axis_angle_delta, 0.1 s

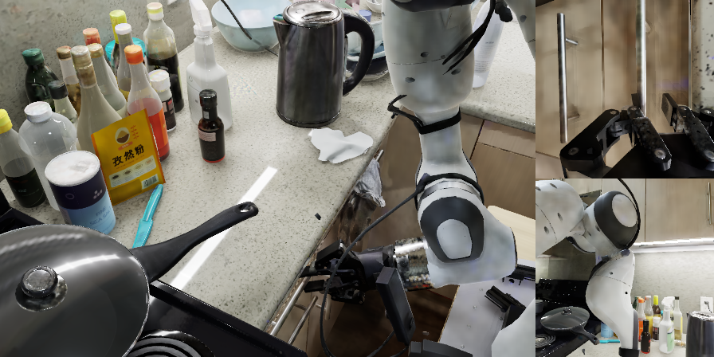R 373 -23 -74, 84 34 -41, 44 0 90, 33. Camera 166 477 669, 37 -64 -68, -86 -50 0

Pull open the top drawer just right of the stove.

position: 0.5 0.2 -1.2; rotation: 0.09 -0.93 0.36 1.1; gripper: 3.2
